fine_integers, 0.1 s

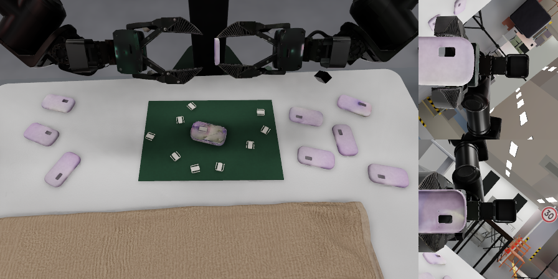R 330 -25 205, 3 100 0, 64 -2 -77, 61. L 318 11 194, -3 -100 0, -64 2 77, 47. Camera 715 -23 559, -47 1 -88, 4 100 -1
32983,-2465,20494,-15139,-5216,-5696,6075,31811,1052,19434,14944,-5706,5234,4654

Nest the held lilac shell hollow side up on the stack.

33122,-1684,20648,-15144,-5228,-5698,6182,31811,1055,19410,14956,-5700,5221,3612
